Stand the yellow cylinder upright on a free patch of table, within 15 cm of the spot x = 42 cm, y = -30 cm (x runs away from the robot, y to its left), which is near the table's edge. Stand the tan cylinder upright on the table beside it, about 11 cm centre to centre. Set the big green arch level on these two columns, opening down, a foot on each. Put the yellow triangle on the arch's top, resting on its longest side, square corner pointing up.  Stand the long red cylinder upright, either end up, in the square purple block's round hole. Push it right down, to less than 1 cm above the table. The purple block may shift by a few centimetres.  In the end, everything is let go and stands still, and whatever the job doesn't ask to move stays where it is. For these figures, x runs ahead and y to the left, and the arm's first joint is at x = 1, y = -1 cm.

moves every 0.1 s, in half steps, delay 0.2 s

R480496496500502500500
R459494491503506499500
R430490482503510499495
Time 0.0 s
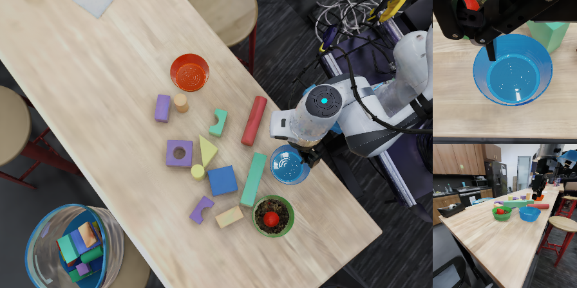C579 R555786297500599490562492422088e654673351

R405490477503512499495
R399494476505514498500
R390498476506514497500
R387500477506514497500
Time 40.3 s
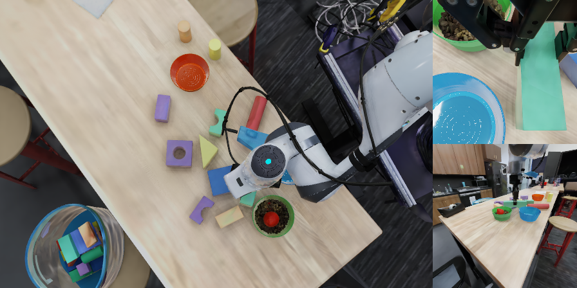C579 R528797277500600501595500470035e620675329

R501482498
R500464500
R500442500
R502422501
R504410502501502498490
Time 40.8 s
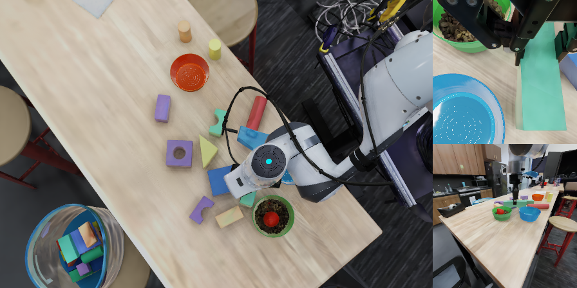C579 R528796277500600500595500470035e621675329

R504406505501504498490
R497414521501518498490
R491426541500530496490
R482442566500540496490
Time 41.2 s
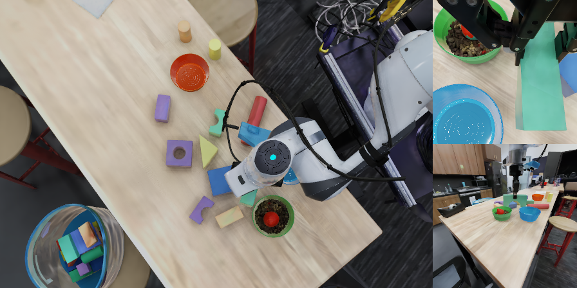C579 R528787277499600500595501470035e625674331

R475454582500546496490
R479466571500540496490
R480472573500538496490
R479476575501538494490
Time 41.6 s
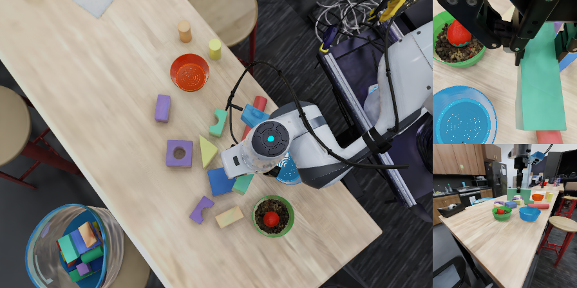C579 R525778286498600500588502453035e629673334

R481478572501536494490
R477478579500538496490
R475476582500540496490
R475476578500536496490
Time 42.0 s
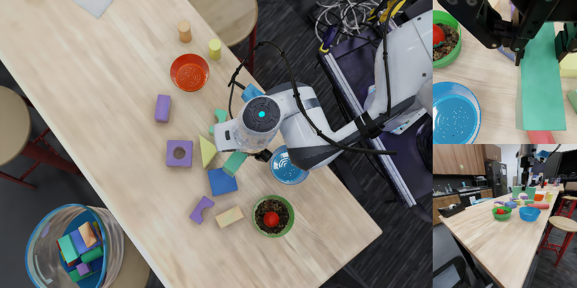C579 R521777297498600500578501437035e629672336

R475476582500538496490
R474476584500540496490
R475478578501538494490
R474480580501538494490
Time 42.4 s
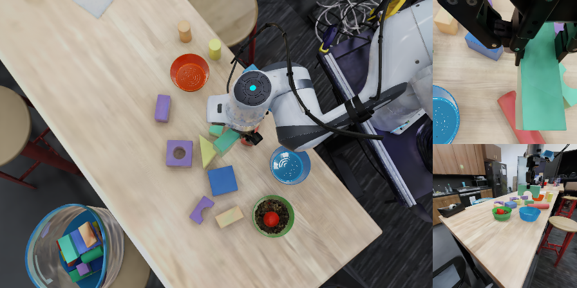C579 R516775310498600499565501424035e629672338

R471480582501538494490
R469484577501536494490
R467486580501538494490
R463488583501540494490
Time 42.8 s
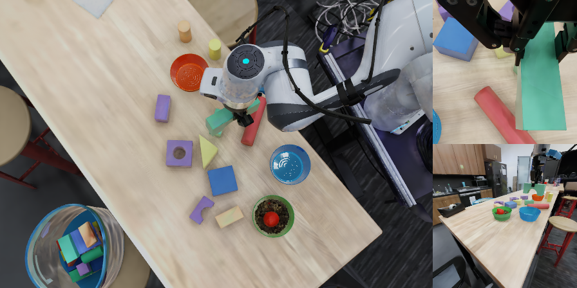C579 R513773323498600499549500413035e629672339

R465488576501538494490
R464488578501538494490
R463488580501540494490
R465488576499536493490
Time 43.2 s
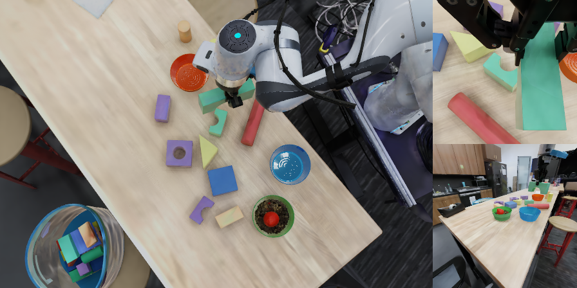C579 R508772335497600500532500405035e626673340

R464488578499538493490
R462488582499540493490
R464488574497538494490
R463488575497538494490
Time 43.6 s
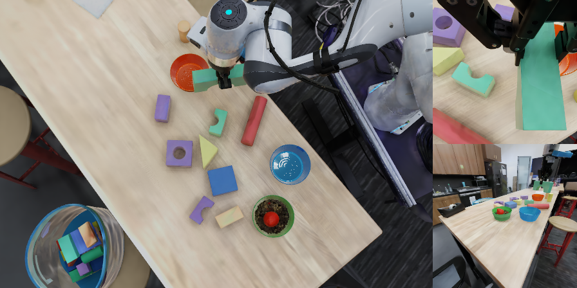C579 R504771348497600501514501401035e623674341

R460488576497540494490
R461488567494538494490
R459490571494540494490
R458490573494542494490
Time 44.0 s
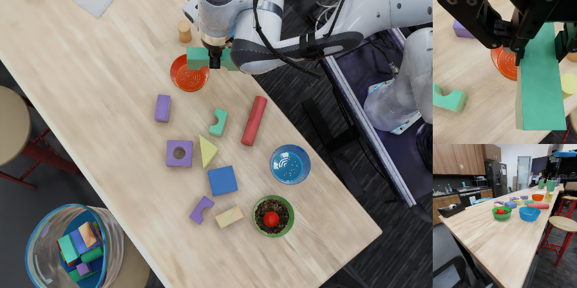C579 R500770361498600502495502400035e618675342

R460492565494538494490
R460496565494538494490
R461498558494538494490
R464500553493536496490
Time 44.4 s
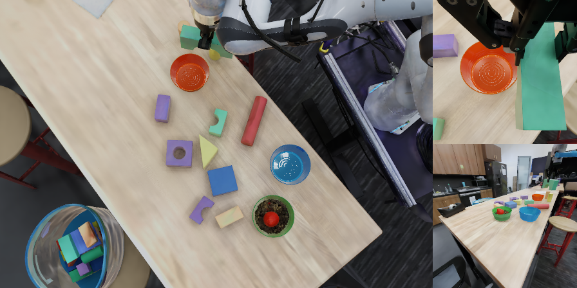C579 R496769373498600502476502403035e612677343

R469500535493526496490
R474504527493524496490
R476506519496522495490
R478506515496522495490
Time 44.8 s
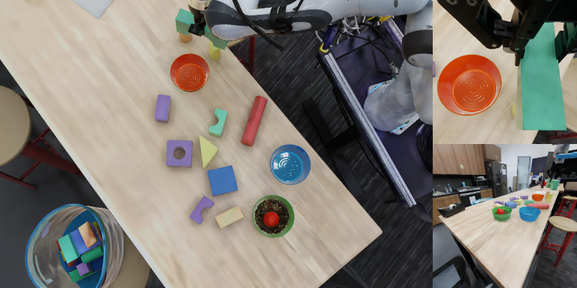C579 R493770382498600502461501408035e607679344

R481506514495520497490
R484504509493516496490
R485506506493514496490
R487508499495512497490
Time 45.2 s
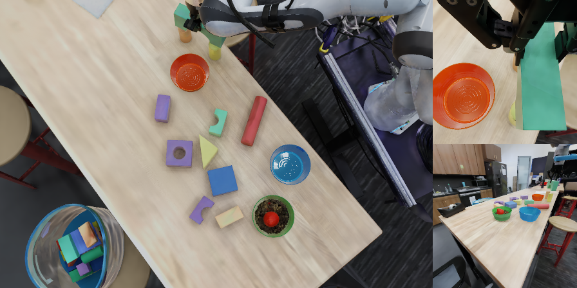C579 R491772386499600502453502412035e604681345

R488510498495510497490
R487512495495508497490
R487506495494508499490
R487502495494506499490
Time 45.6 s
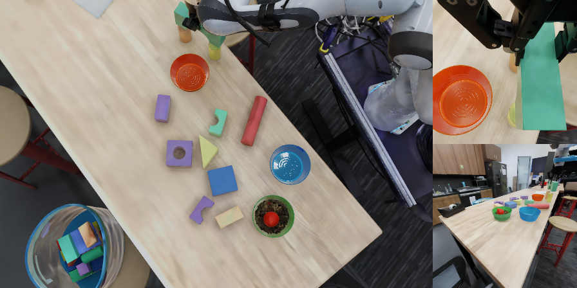C579 R491774387500600502449502414035e602682345

R486496497496504500490
R486494497
R486494497
R486494497
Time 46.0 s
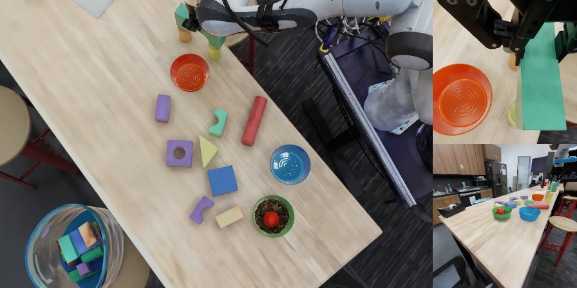C579 R491775387500600502448502414035e601682345

R489496496
R493498496
R498500495
R500500496
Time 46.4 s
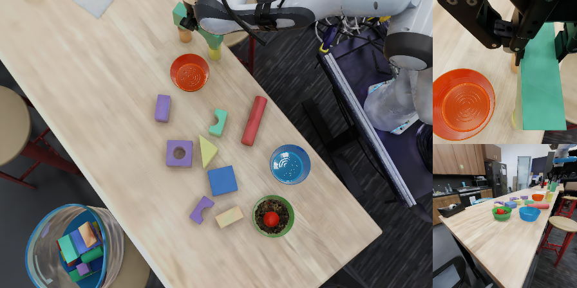C579 R489774387499600500447500415035e600683345

R502498496
hold
hold
hold
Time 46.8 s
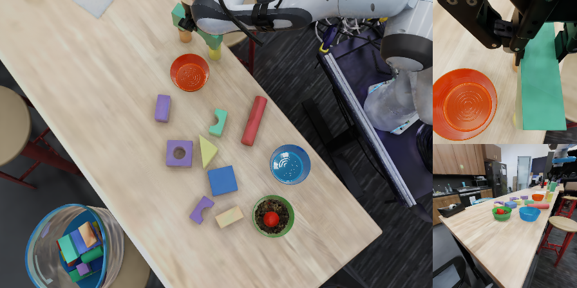C579 R489774386500600500447500415035e599683345

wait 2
R503506499
R503512499
R504518500
R504520500
R504524500
R503526499
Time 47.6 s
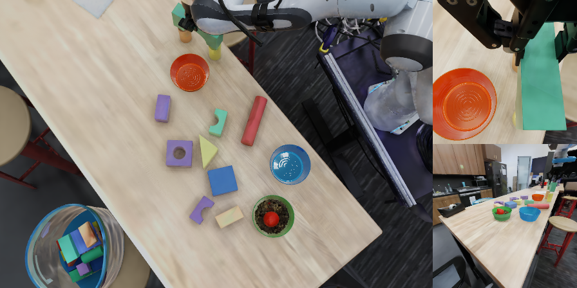C579 R489775387501600500447500415035e599683345

R502522501
R500518500
R499512502
R497510501
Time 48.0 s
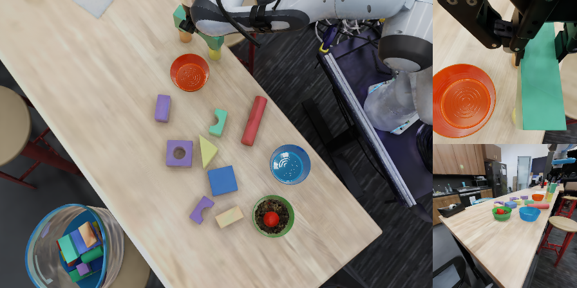C579 R490777386502600500447501415035e598684345

R497508501
R497508501
R499508502
R502504501
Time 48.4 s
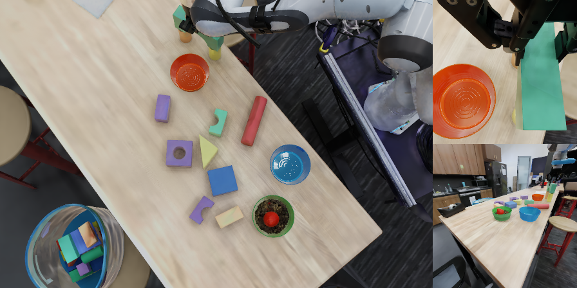C579 R489777386502600500447501415035e598684345

R503500499
R504498497
R504496497
R504496497
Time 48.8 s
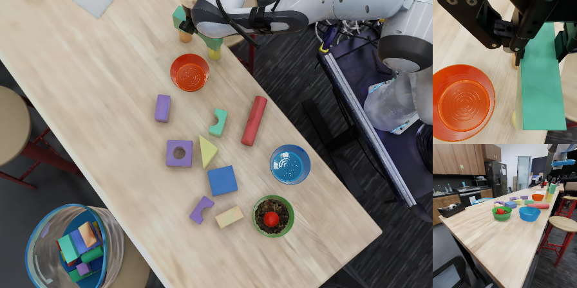C579 R489779387501600500447501415035e598684345

R504496497
R502496496
hold
hold
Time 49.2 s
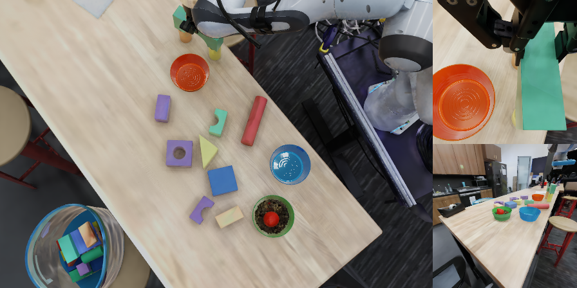C579 R489779387500600500447500415035e599684345

hold
hold
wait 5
R501500503500502500535
R499500502500502500535
